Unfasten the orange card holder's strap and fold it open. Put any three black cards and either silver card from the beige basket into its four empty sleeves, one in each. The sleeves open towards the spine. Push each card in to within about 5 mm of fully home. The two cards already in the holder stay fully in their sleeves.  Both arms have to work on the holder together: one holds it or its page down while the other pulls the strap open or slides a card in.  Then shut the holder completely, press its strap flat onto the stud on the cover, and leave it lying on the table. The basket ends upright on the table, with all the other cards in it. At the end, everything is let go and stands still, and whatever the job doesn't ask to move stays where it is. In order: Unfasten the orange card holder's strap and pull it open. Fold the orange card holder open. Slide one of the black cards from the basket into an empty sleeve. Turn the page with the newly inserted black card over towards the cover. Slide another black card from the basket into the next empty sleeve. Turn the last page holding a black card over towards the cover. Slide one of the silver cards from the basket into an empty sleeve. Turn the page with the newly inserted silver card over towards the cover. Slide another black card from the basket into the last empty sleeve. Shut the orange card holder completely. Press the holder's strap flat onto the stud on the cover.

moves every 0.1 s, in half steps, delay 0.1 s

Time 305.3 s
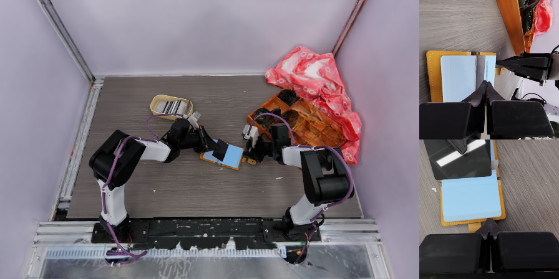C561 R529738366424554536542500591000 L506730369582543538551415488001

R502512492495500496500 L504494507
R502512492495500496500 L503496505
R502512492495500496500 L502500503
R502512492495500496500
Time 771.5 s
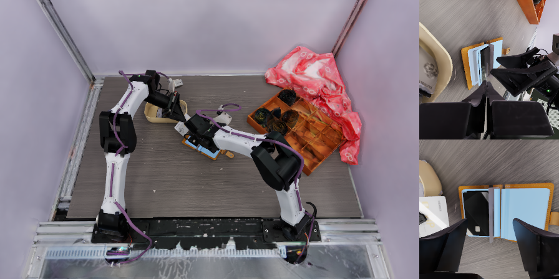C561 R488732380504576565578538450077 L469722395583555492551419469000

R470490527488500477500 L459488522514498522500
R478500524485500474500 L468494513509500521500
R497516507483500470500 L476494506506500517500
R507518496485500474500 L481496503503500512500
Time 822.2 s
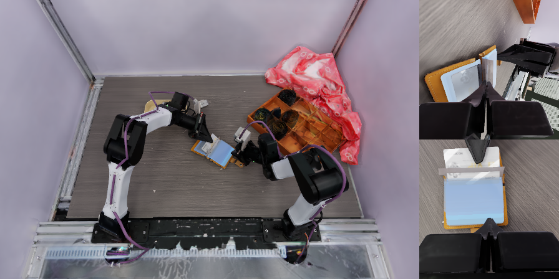C561 R517737366425541551556500583000 L498730375587548490544414474000

R504506500 L475522516
R504506500 L473520517
R503506501 L475520516
R503506501 L473520517495498503500
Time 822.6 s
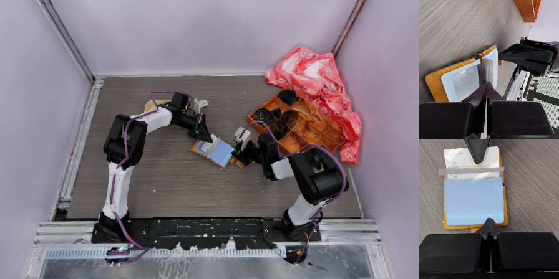C561 R517737366425541551556500583000 L498730375587548490544415472000

R503506501 L476520518495498503500
R503506501 L479520516494498502500
R503506501 L481522515492498503500
R503506501 L481524515492496503500
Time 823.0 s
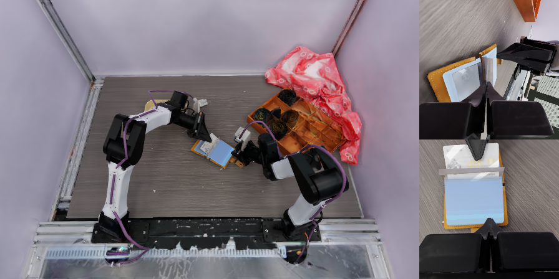C561 R517737366425541551556500583000 L497730376587548490544415471000

R503506501 L483524514492496503500
R503506501 L483524511494496502500
R503506501 L487526506494498502500
R504506502 L492524498495500503500
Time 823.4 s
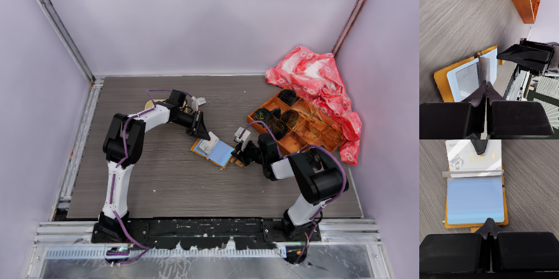C561 R517737365425542551556501583000 L496730378588547490543414473001

R504504502 L496520498
R504504502 L498512497
R504504502
R504504502
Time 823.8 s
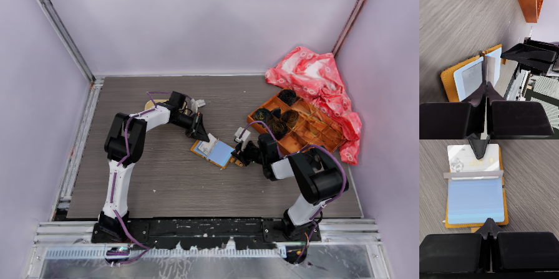C561 R517737365425542551556501583000 L495733377587548489544414474001

R504504502
R504504502 L498496501501498502500
R504504502 L497492502
R504504502 L497486502
R504504502 L495482503
R504504502 L496478505
R504504502 L497472507
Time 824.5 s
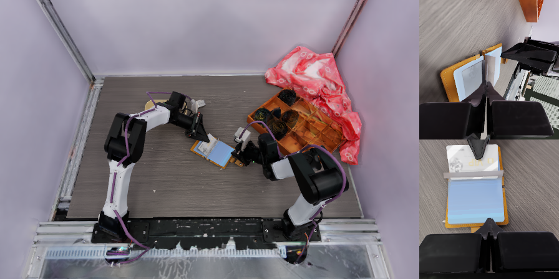C561 R517737365425542551556501583000 L495733377587548488544414476001

R504504502 L499472506
R504504502 L499474506
R504504502 L499476503
R504504502 L499476506
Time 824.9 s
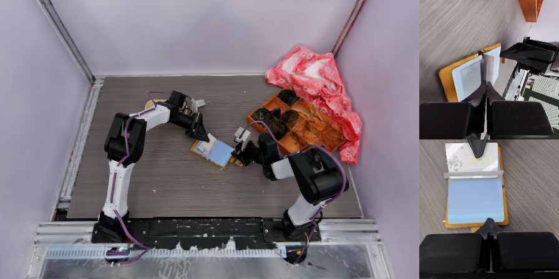C561 R517737365425542551556501583000 L495732377587548488545414476001

R504504502 L499476506504496500500
R504504502 L499476506504496500500
R504504502 L499476506504496500500
R504504502 L499476506506496501500
R504504502 L499480506506496501500
R504504502 L498488504
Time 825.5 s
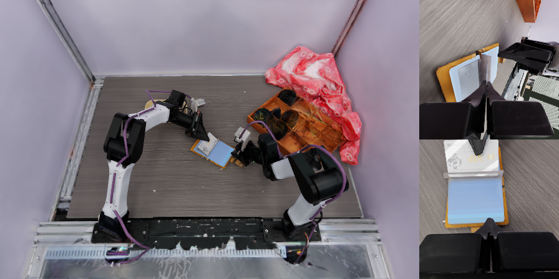C561 R517737365425542551556501583000 L495729377587548489544414475001

R504504502
R504504502 L497512499
R504504502 L498514501
R504504502 L500510500
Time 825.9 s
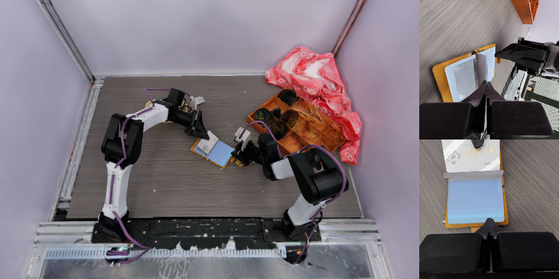C561 R517737365425542551556501583000 L495728377587549491545414475001

R504504502 L501508502
R504504502 L500506500
R504504502 L500506500
R504504502 L502506499
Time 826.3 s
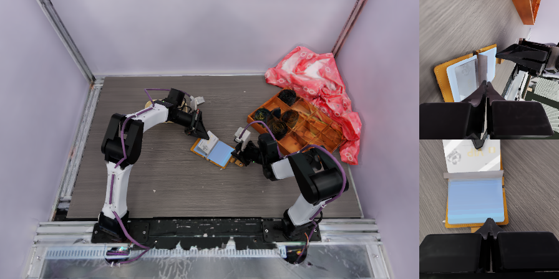C561 R517737365425542551556501583000 L495728378587549491545415474001

R504504502 L502506499
R504504502 L502506499
R504504502 L505506497
R504504502 L507508493
R504504502 L509510492
R504504502 L512512490
R504504502 L511510491
R504504502 L513510491
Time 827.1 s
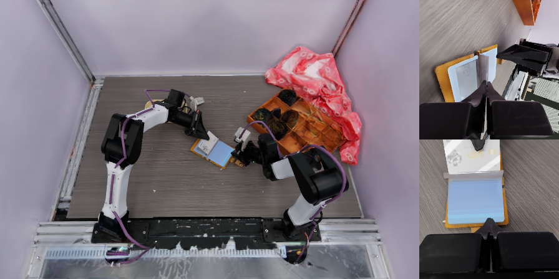C561 R517737365425542551556501583000 L495729378587549492545415475001

R504504502 L512510490
R504504502 L512508490
R504504502 L512508490
R504504502 L512506490
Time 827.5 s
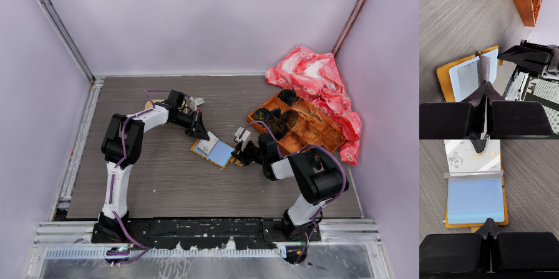C561 R517737365425542551556501583000 L495730378587549492546414475000

R504504502 L512506490
R504504502 L510506489
R504504502 L510506489
R504504502 L508506490
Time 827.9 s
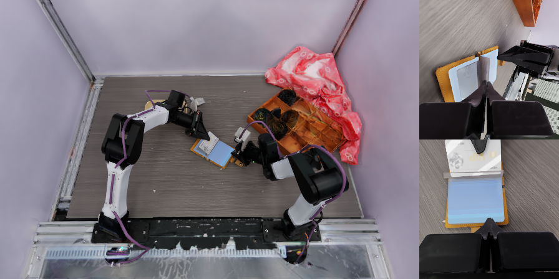C561 R517737365425542551556501583000 L496730377587549492545415475001

R504504502 L506504494
R504504502 L502504499
R504504502
R504504502
